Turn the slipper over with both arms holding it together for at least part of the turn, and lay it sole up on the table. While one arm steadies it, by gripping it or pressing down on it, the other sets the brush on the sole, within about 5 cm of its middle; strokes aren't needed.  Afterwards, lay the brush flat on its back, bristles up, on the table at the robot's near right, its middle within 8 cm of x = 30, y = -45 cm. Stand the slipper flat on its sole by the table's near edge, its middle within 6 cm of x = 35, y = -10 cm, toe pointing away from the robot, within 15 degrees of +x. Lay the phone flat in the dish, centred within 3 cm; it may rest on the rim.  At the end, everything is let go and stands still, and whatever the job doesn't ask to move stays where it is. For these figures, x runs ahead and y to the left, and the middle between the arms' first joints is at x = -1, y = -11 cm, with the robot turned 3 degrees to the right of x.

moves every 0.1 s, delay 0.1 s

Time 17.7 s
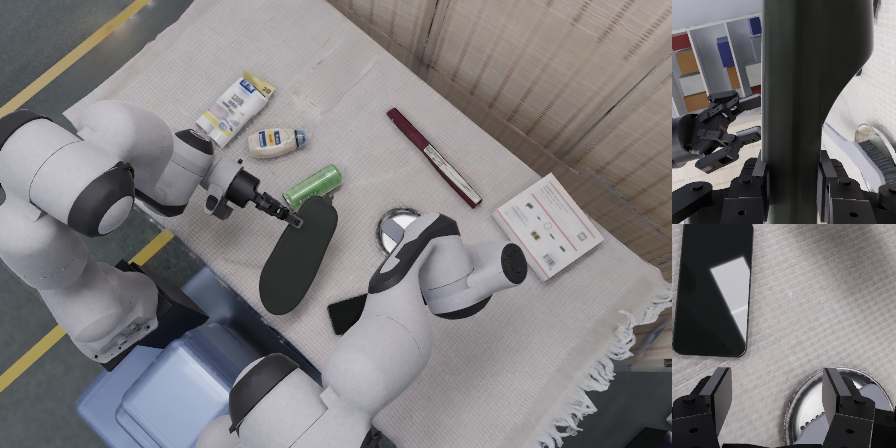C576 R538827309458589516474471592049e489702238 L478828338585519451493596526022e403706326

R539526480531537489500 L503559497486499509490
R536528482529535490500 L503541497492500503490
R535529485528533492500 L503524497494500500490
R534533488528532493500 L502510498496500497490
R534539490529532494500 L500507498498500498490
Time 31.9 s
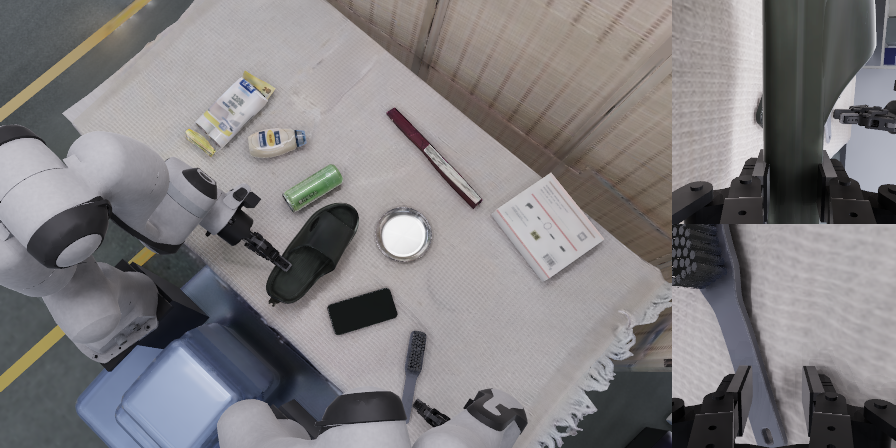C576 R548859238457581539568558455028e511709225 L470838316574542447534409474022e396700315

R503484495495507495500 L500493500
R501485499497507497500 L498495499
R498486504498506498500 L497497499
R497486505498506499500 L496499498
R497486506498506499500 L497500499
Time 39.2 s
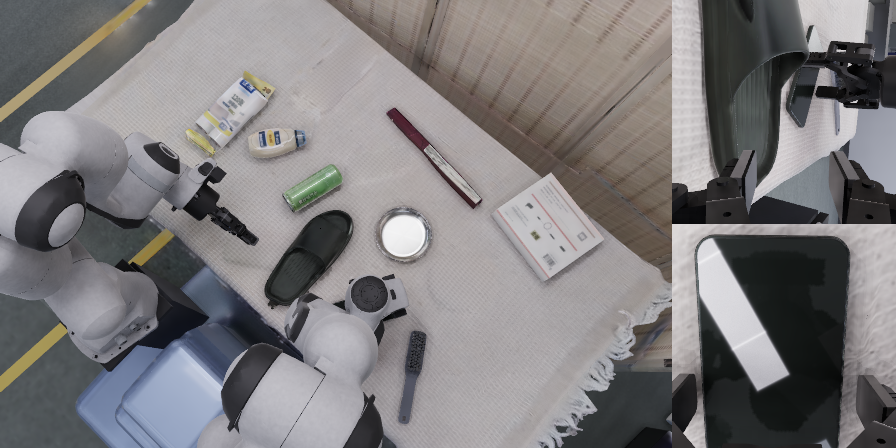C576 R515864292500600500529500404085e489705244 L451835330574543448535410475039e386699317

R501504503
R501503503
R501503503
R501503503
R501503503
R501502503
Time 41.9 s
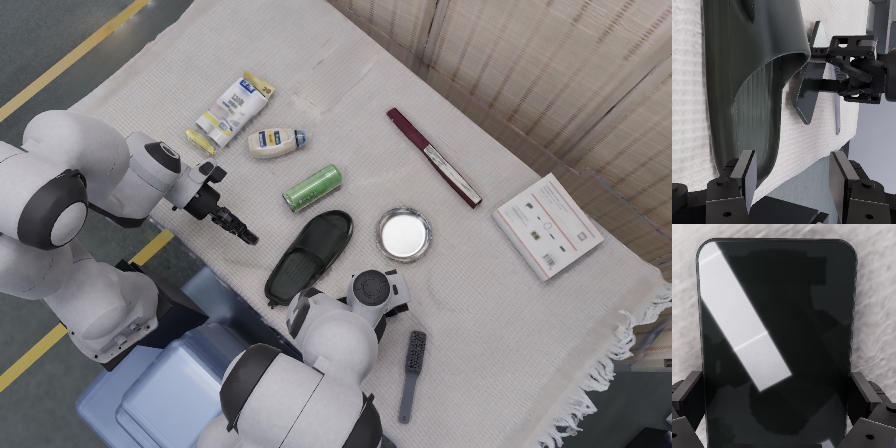C576 R516861296500600500528500404073e488704244 L452836330574543448535410475039e387699317

R542460573499499500490
R545472580
R544489584498499502490
R543504586497499503490
R538520576497499503490
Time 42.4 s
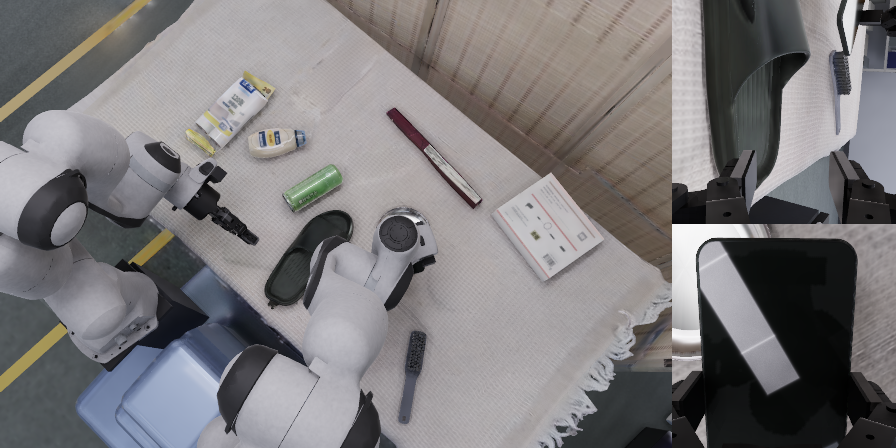C576 R529847318503600501528500404073e487704244 L452836330574543448535410475039e387699317

R533529566497499503490
R524525544497500502490
R515516526497500501490
R509505514
R505496508
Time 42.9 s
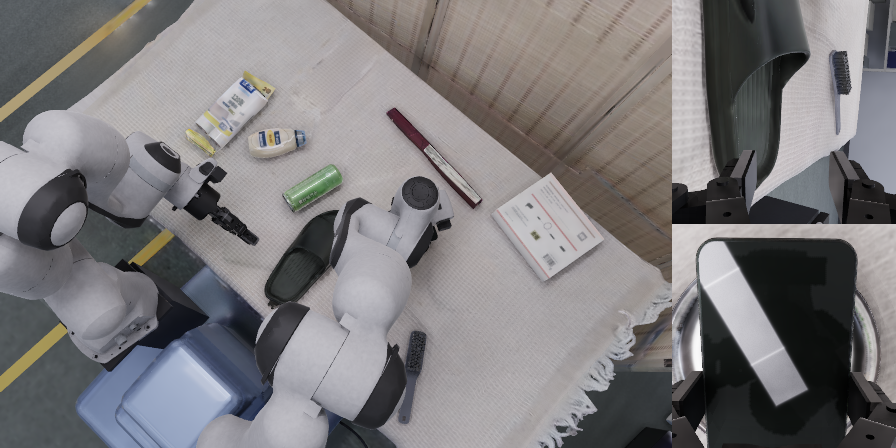C576 R539855338501600500528500404073e497716260 L452836330574543448535410475039e387699317

R504491506
R504490504
R503492503
R502495501
R500498499
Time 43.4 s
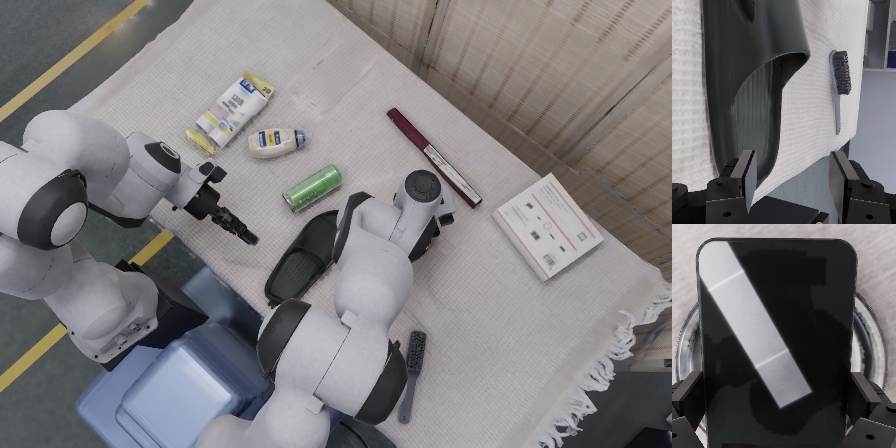C576 R541854340501600499528499404073e498717261 L452836330574543448535410475039e387699317

R499499498
R499500498
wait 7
R499504499499500500490
R499509498
R499515499498500500490
R499521499497500500490
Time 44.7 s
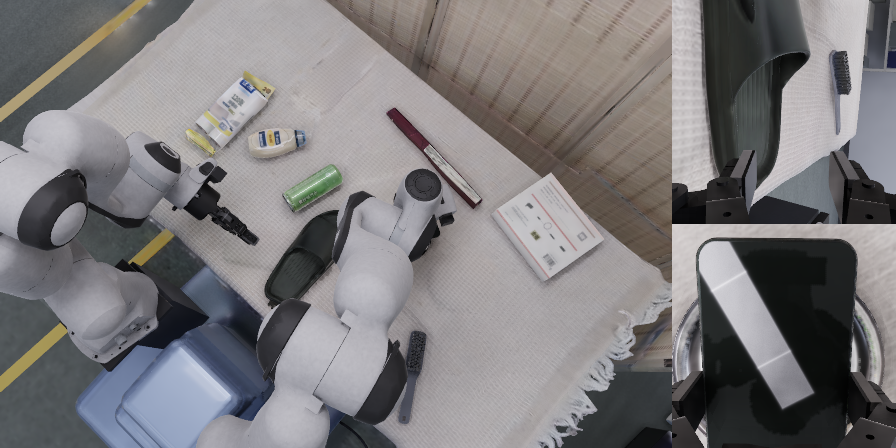C576 R540855340501600497528497404073e498718261 L452836330574543448535410475039e387699317

R500522501
R501522503
R502517505
R504513508
R505509509501500499514
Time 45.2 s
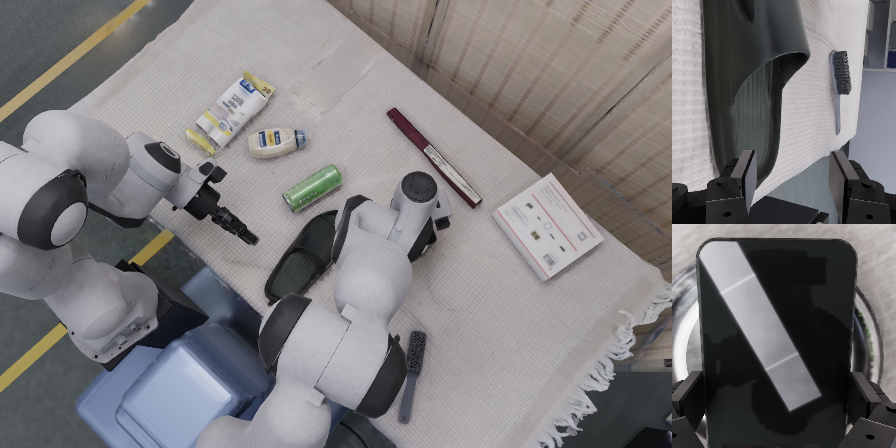C576 R539859337500600494528494404073e498719263 L452836330574543448535410475039e387699317

R505507510502500499513
R505507510502500499513
R504507510502500500507
R504508508
R503508505
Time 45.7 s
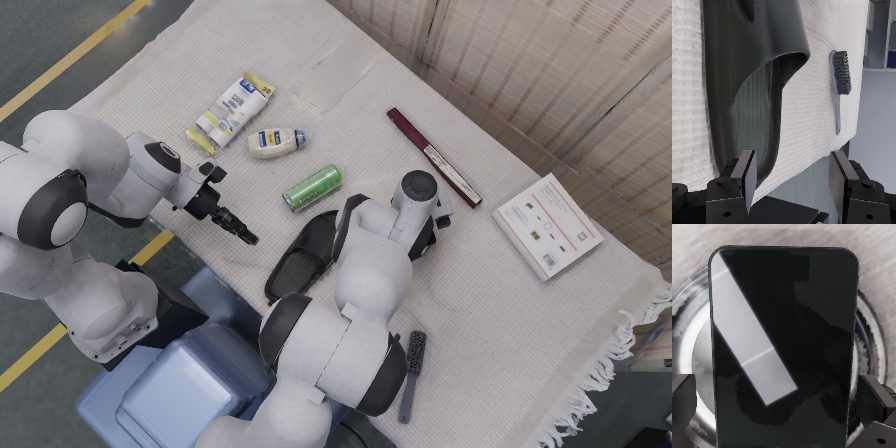C576 R540859339501600495528494404085e498720263 L452836330574543448535410475039e387699317

R501507503
R500504501
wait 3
R500496500
R500491500
R500474500
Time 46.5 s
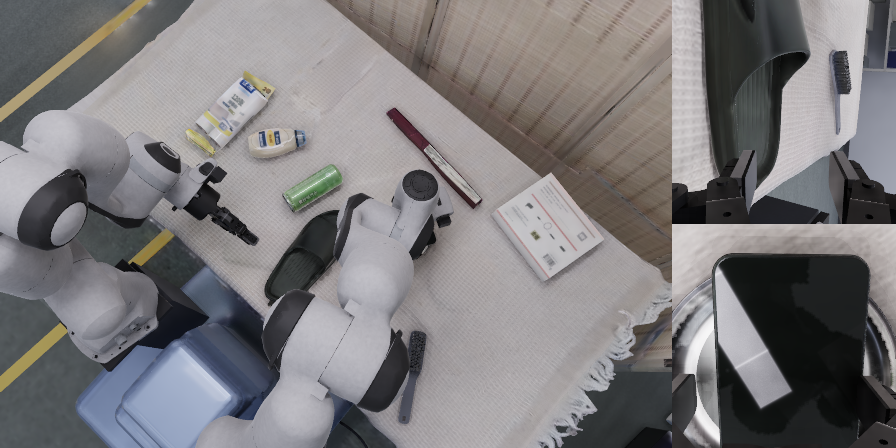C576 R540861340501600495528495404085e499721264 L452836330574543448535410475039e387699317

R499458499
R498440497
R495426493
R493425491
R491429490498499502500
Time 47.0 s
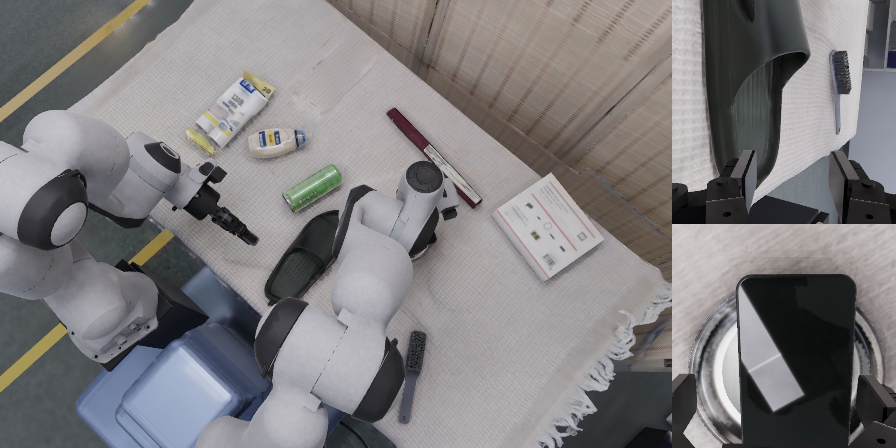C576 R543849342503600497527496404085e497717261 L452836330574543448535410475039e387699317

R489451489498498502500
R489471489498498503500
R488486489497498503500
R488494488497498504500
R488496489497498504500
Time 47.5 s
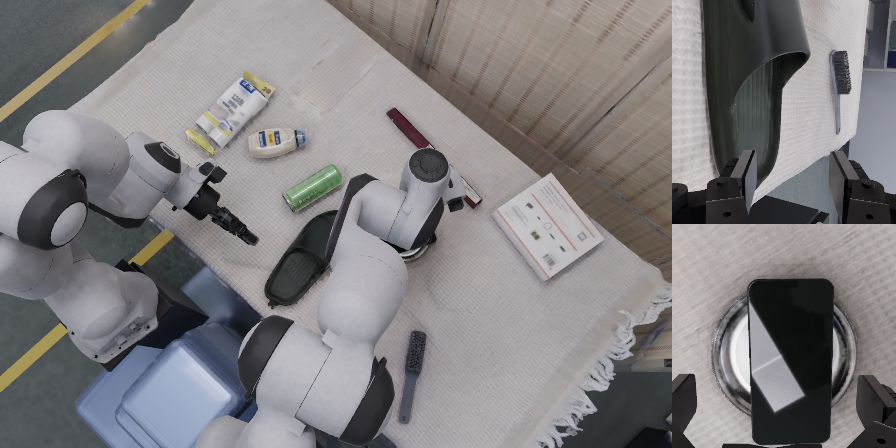C576 R543835343504600498527497404085e493711255 L452836330574543448535410475039e387699317

R489495490498498503500
R491494491498499502500
R493493493
R496493495
R498495497
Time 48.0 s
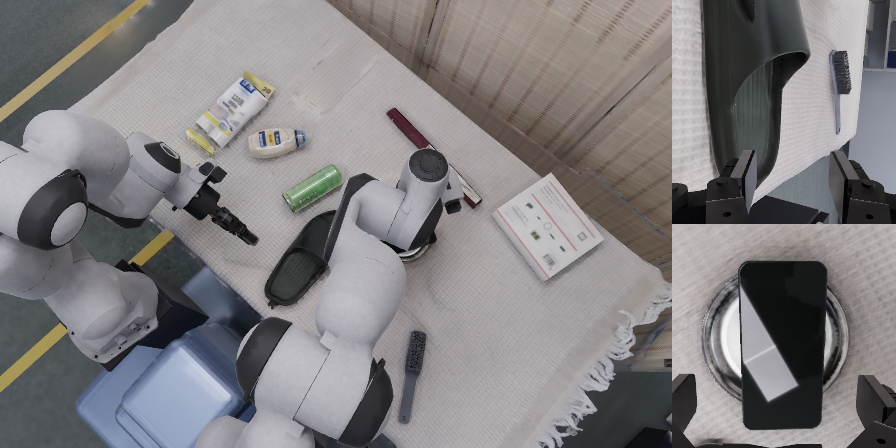C576 R541835340501600495528495404085e492710254 L452836330574543448535410475039e387699317

R499498499
hold
R501502500
R501503501
R502502502
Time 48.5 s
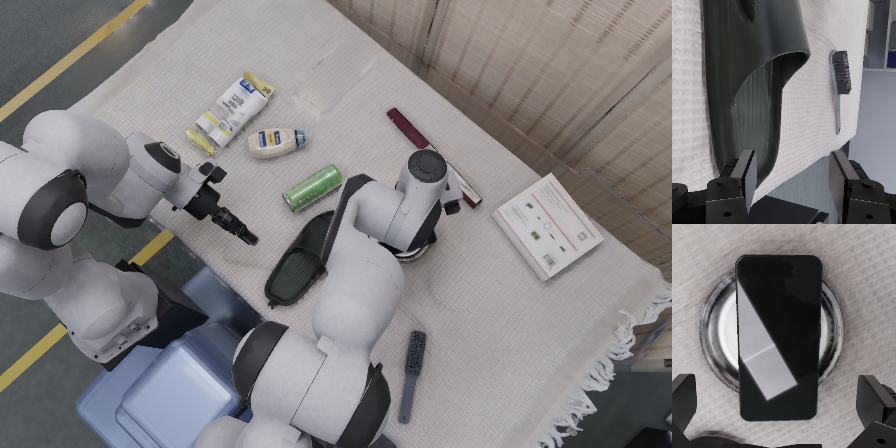C576 R540833339501600495529495404085e491709253 L452836330574543448535410475039e387699317

R502502502
R502502502
R502502502
R502502502
R502502502
R502502502
R502502502
R502501502
R502501502
R502501502
R502500502
R502500502
R501500502
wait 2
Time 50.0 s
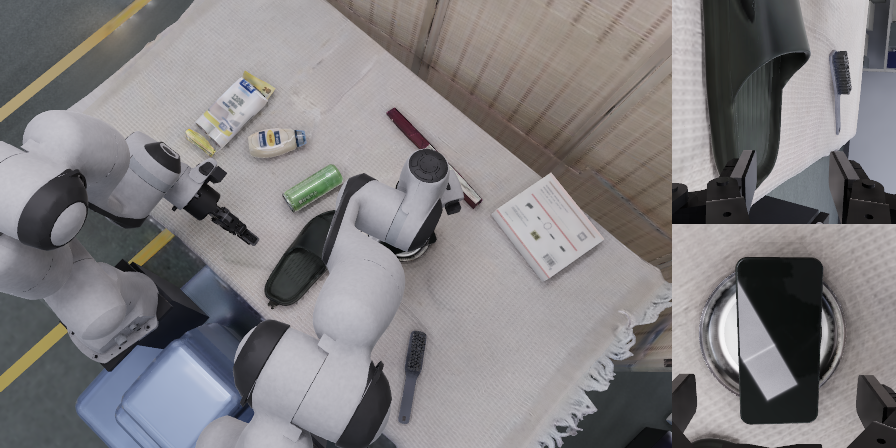C576 R540834340501600495529495404085e491710253 L452836330574543448535410475039e387699317

done
